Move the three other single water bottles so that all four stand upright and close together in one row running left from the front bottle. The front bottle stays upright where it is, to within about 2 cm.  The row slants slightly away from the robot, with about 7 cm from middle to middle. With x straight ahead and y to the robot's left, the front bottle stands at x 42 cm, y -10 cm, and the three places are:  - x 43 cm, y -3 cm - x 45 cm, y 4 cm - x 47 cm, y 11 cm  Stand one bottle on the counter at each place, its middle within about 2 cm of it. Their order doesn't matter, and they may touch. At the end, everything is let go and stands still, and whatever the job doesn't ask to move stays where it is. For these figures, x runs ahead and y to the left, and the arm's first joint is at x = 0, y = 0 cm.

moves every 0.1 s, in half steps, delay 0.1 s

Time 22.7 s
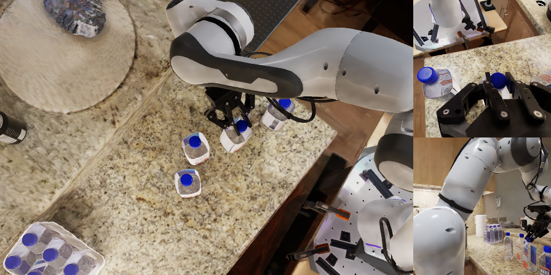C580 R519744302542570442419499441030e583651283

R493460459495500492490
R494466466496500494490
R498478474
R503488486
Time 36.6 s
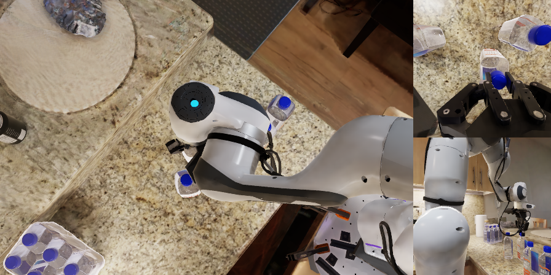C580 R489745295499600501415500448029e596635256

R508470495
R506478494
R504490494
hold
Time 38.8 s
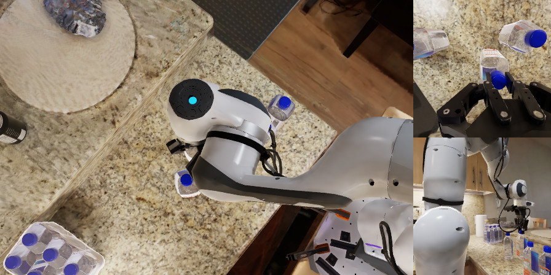C580 R491741294501600500415500448029e598635254

R570500501500474500490
R596500499502464500490
R584498496504472500490
R593496495504470500490
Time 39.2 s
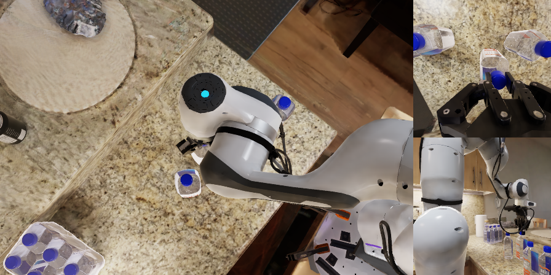C580 R497741294500600498422499437029e601634252

R595496493506466502490
R585498494504470502490
R583504496506480502490
R577508495504488500490
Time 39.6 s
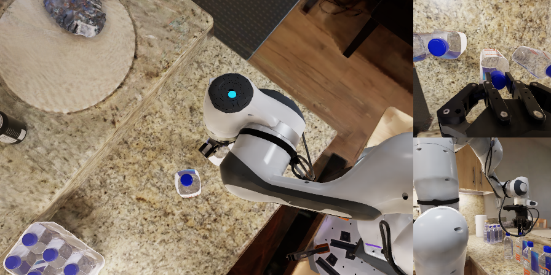C580 R509741294500600498434499425029e608632244

R569512495504492500490
R561512494504494500490
R546508495504496502490
R534512494
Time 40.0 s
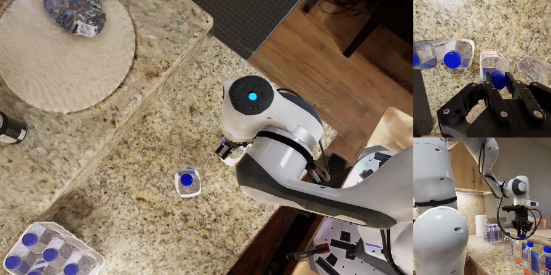C580 R515742294501600498436499423029e612631240

R526514496
R522518496
R520520495
R518514497
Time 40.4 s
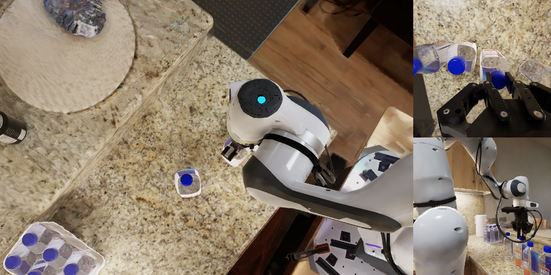C580 R518744294500600499437499422029e614631239

R514514497
R512516497
R510512497
R510510497
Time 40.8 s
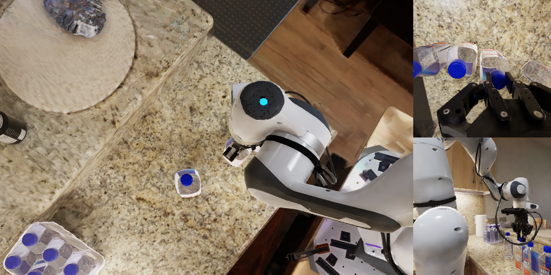C580 R519746294500600499437499422029e614631239

R508506497
R508506497
R508506497
R508506497
R508506497
R508506497
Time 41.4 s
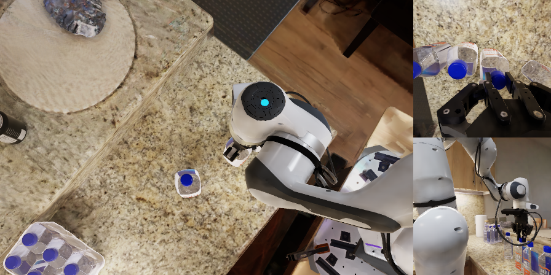C580 R519746294499600499437499422029e614631239

R508506497
R506506496
R506506498
R504506498
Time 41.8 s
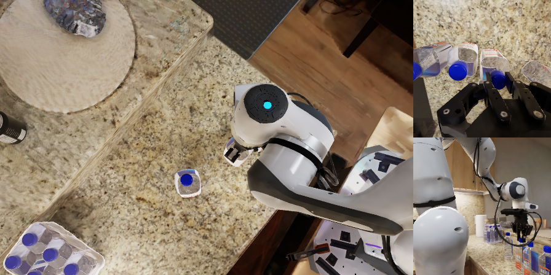C580 R519746293499600500437500422029e615631238

R504506498
R504506498
R504506498
R502506498
R502506498
R502506498
R502506498
R502506498
R502506498498500498517
R502506498498500498517
R502506498498500498517
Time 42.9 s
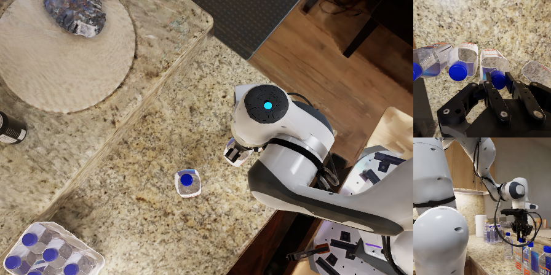C580 R520747293499600500437500422036e615631238

R498502500500500498511
R490492503
R486488505
R486488505
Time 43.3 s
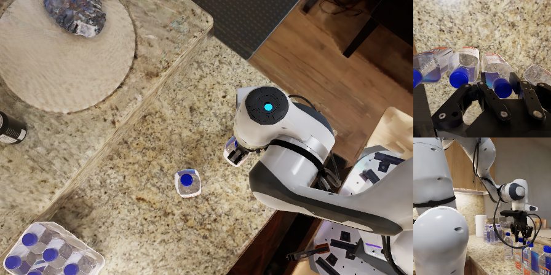C580 R522748292501600499437500422046e615631238

R488488505
R492492505
R496496504
hold
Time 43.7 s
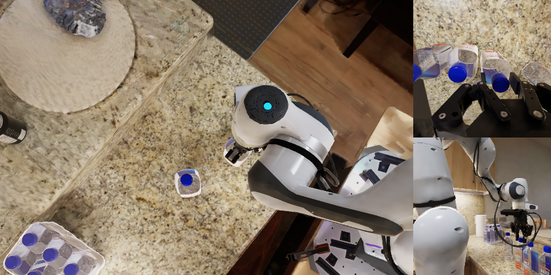C580 R520747293499600500437500422046e615631238

hold
R504476500500500498514
R504450500500502498514
R481434483500518498512
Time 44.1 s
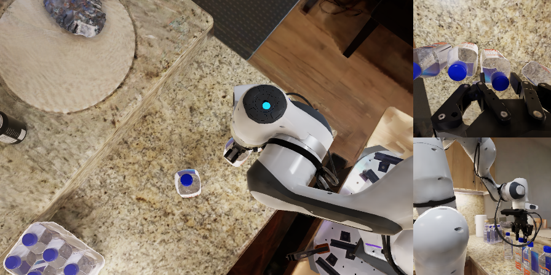C580 R519746293499600500437500422053e614631238

R460426467500534498500
R443444452500546498500
R434466443500552498500
R432486443498554498500
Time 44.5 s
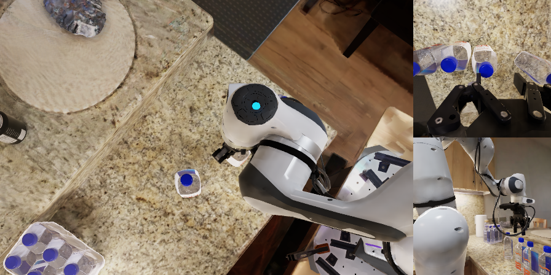C580 R513737290499600501426500432061e614631237

R432502447498556498500
R431506451496556496500
R427508453496556498500
R427506457498550498500
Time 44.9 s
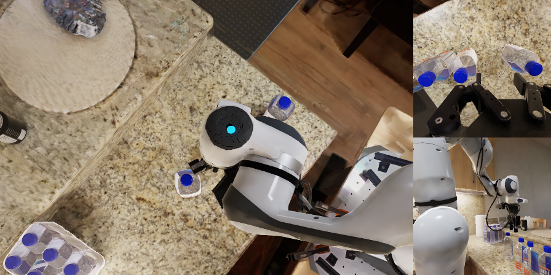C580 R502736281499600501411500454061e610632239

R435506461498542498500
R444504468498534498500
R454504473498528498500
R467502482498520498500
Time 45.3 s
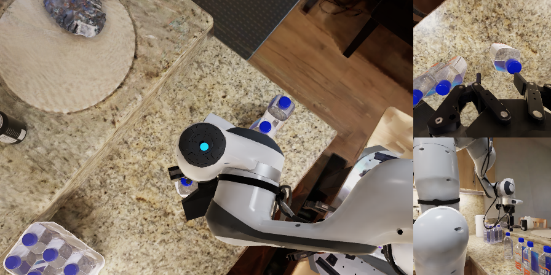C580 R493737275499600501404500473061e604633244

R473500482498514498500
R479500482498510498500
R483500483498506498500
R485500483
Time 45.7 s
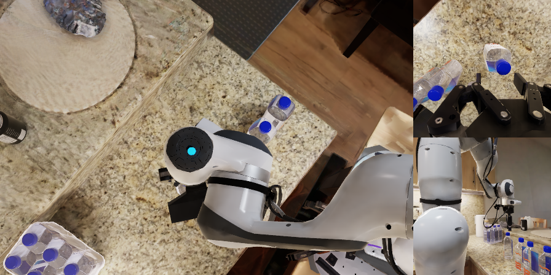C580 R488738274499600501402499480061e601633247

R485500483
R485500483
R489500483498504498500
R495500486
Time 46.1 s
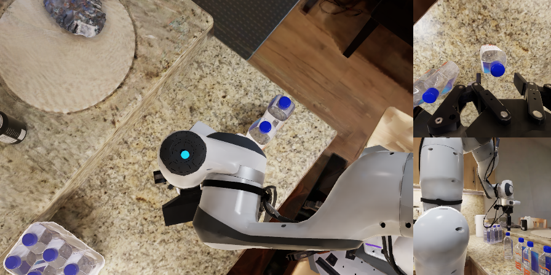C580 R485738272499600500402499480061e599634248

R501498490
R503498492
R505498492
R504498494
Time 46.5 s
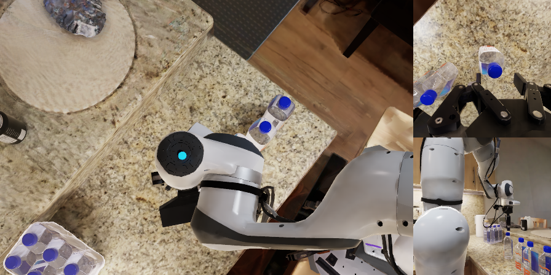C580 R485738271499600500402499481061e599634249

R504498496
hold
hold
hold
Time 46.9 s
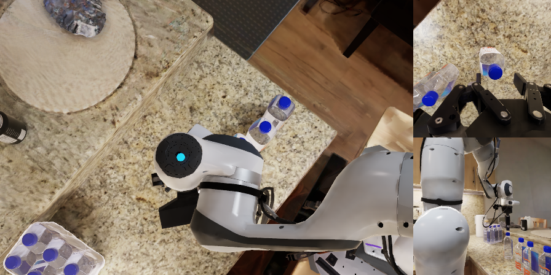C580 R485738271500600500402500482061e599634249

hold
R500516500
R498532500
R498546500
R496556500
R496554500
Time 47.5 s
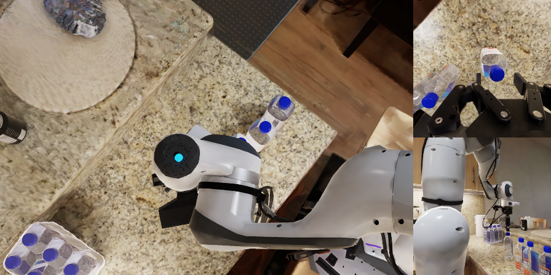C580 R486740271501600499402501482061e597634250

R494550500
R496536500502500504460
R496522500504500504460
R496514500504500504460
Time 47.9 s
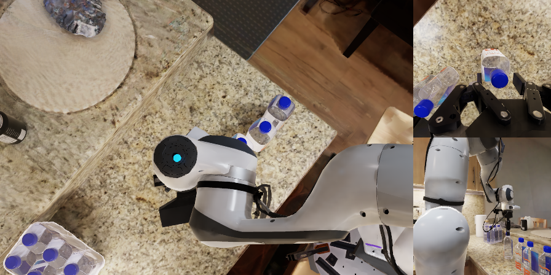C580 R486746271503600499402502482049e595635253

R494508498504500506460
R494508498502500506461
R496508500502500506470
R498508500502500504471
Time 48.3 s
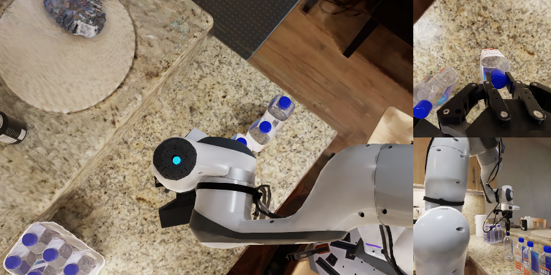C580 R485747271502600499402502482030e595636253

R500508500502500504471
R502508500
R504508500
R504506500
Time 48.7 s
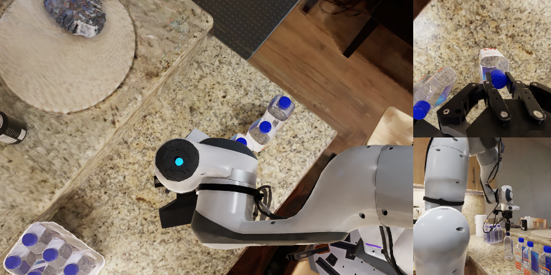C580 R485747271500600500402500482030e595635253

R504506500
R504496498
R504484498
R504468498
R504452498
R504452498
R504452498
